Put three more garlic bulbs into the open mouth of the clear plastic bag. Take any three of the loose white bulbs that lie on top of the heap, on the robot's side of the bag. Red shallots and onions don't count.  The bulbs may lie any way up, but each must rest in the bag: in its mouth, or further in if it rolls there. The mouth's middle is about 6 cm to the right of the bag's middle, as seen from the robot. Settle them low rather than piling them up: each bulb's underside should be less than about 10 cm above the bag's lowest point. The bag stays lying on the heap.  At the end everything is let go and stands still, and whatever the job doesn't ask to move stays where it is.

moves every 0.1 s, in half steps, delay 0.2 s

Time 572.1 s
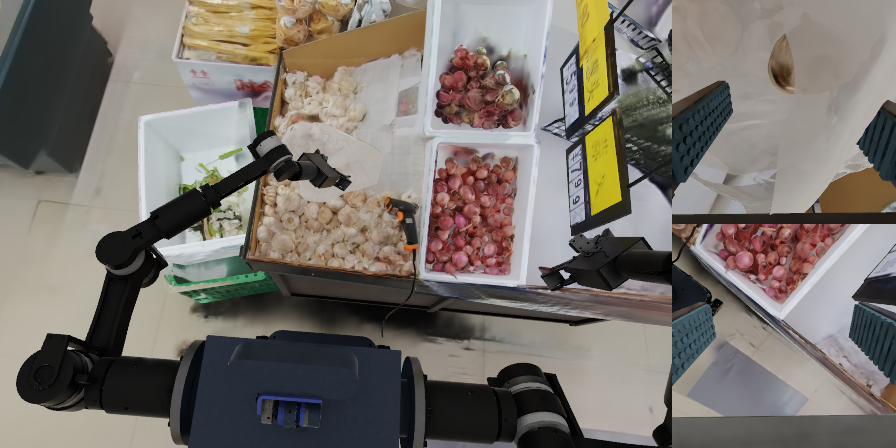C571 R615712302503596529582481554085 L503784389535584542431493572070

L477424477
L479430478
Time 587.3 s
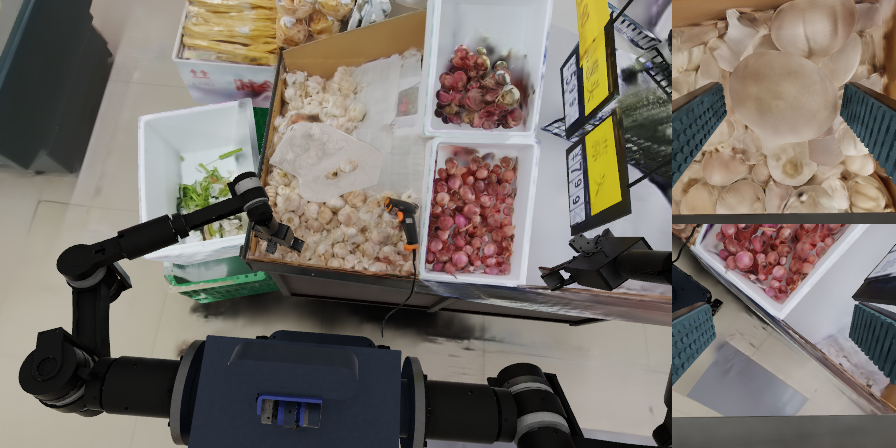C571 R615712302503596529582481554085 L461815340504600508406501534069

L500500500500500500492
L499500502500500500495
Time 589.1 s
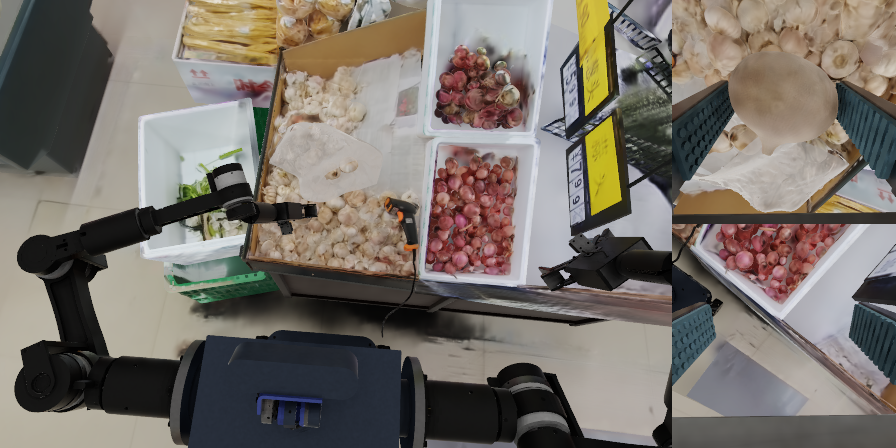C571 R615712302503596529582481554085 L479776352528590534405531497067

hold
hold
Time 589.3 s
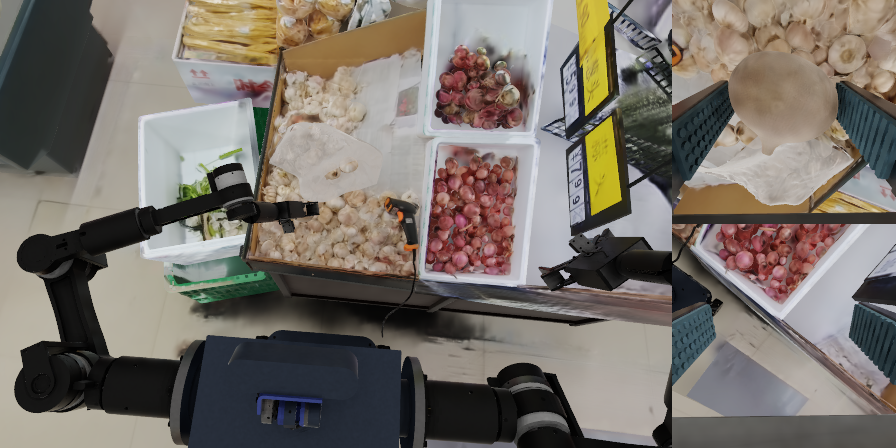C571 R615712302503596529582481554085 L479776353528590534405531497067

L504502505
L515502520
L530500537499498497500
L545500547
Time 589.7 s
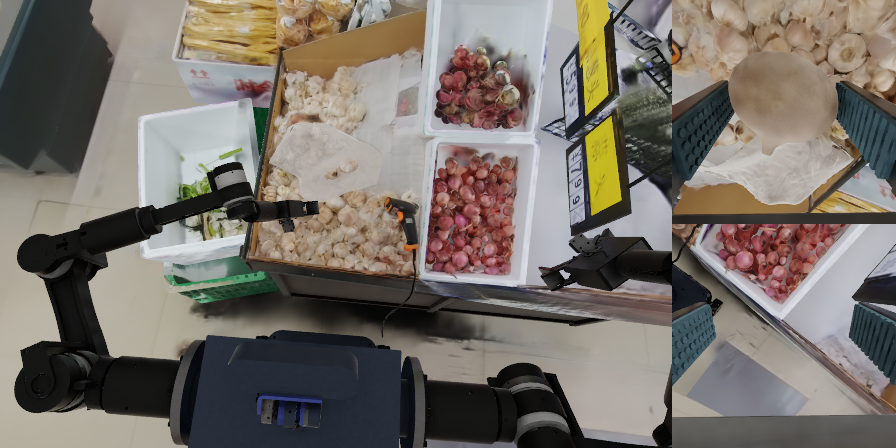C571 R615712302503596529582481554085 L479776355528590534405530497067

L556502557
L563504560501498498500
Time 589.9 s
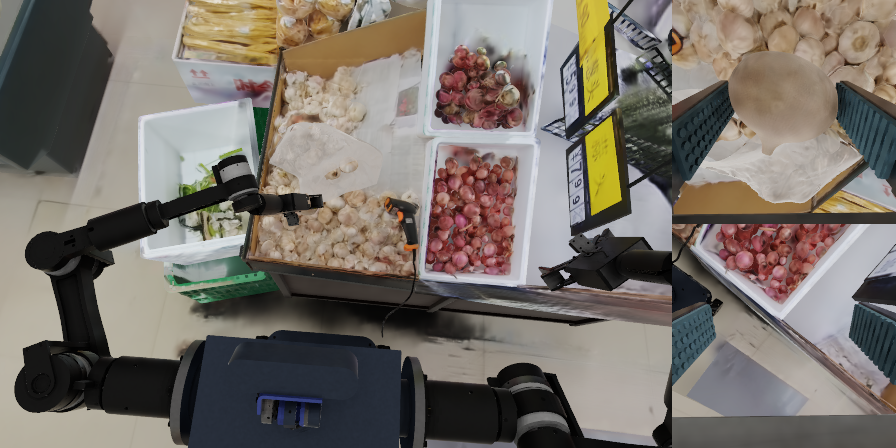C571 R615712302503596529582481554085 L485776362528590534405531496067

L567504558
L568504553501498498500
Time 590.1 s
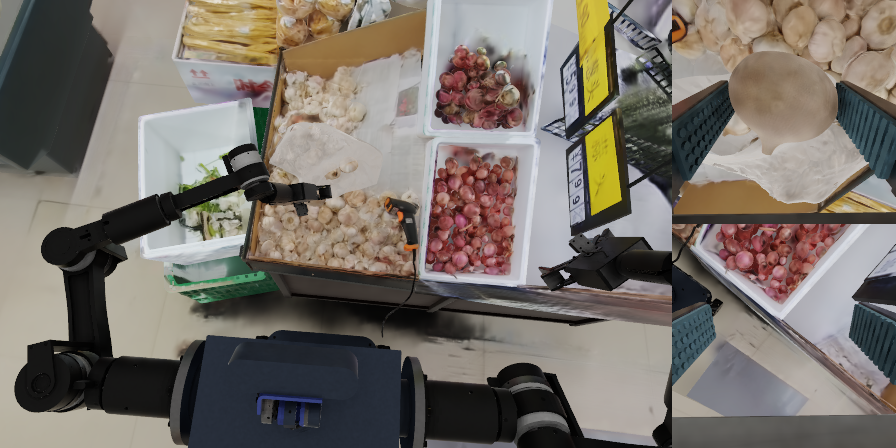C571 R615712302503596529582481554085 L492776369529589535405532496067

L565504546
L557504536502500497500
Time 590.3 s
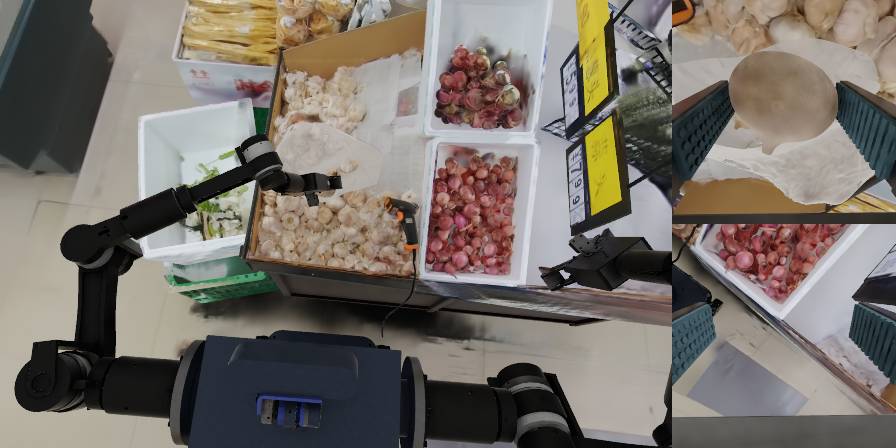C571 R615712302503596529582481554085 L497777374529589536406532495067

L549502528
L535502519
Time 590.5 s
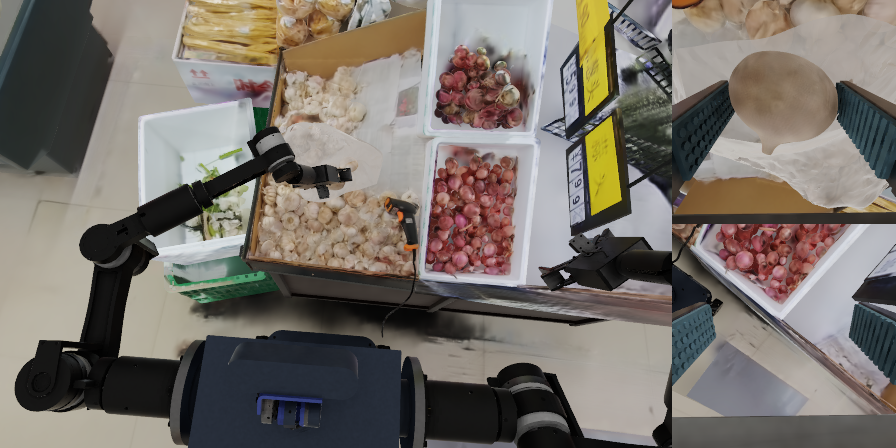C571 R615712302503596529582481554085 L503777378530588536406534495067

L522502510500498500500
L509500501
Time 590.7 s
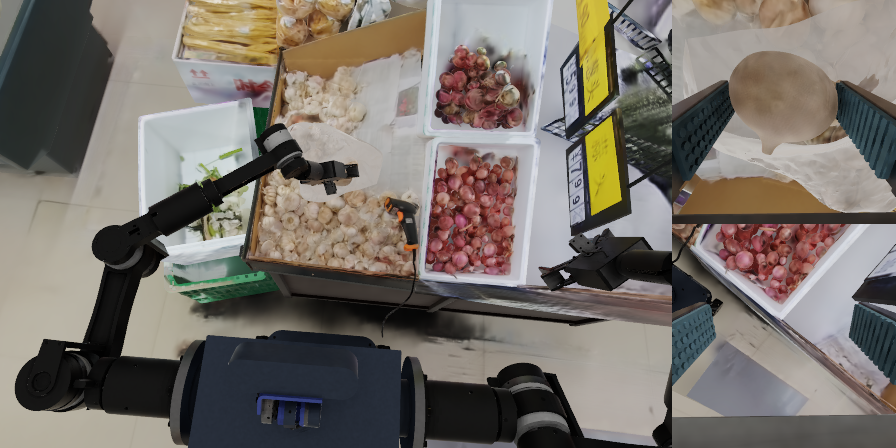C571 R615712302503596529582481554085 L508777381530588537406534495067

hold
hold
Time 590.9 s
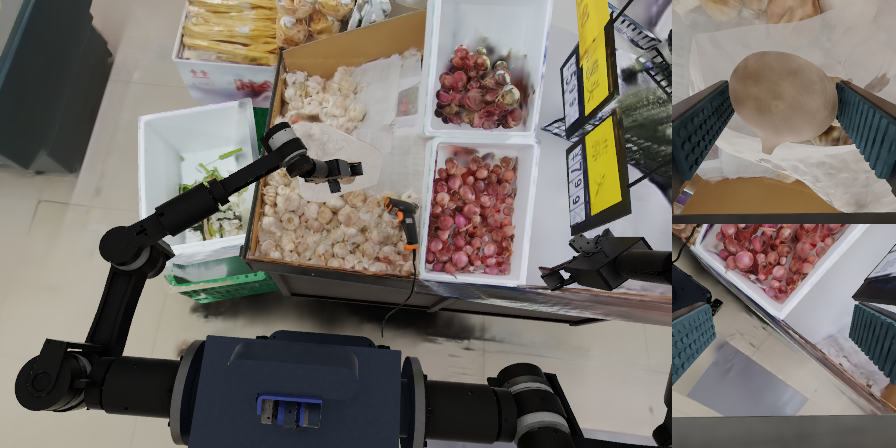C571 R615712302503596529582481554085 L508777381530588537406534495067

hold
hold
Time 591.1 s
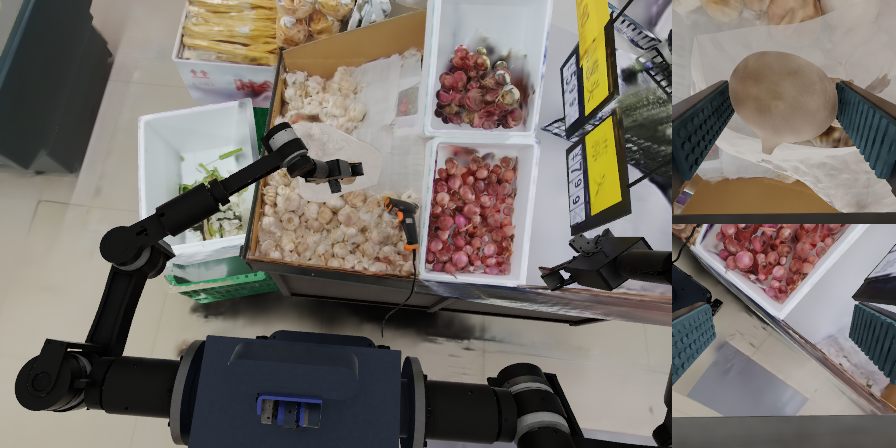C571 R615712302503596529582481554085 L508778381530588537406534494067

L502512504
L503524507
L502524504
L502524504
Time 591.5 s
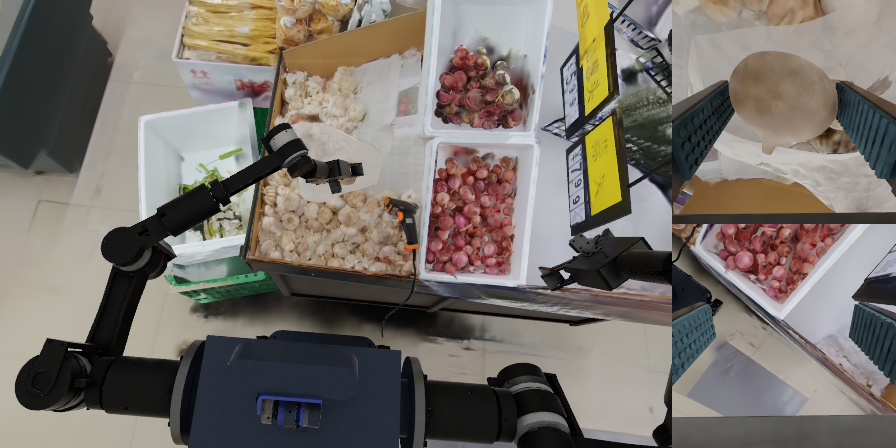C571 R615712302503596529582481554085 L509780382530588537406534494067

L504526505
L503524502501500498500
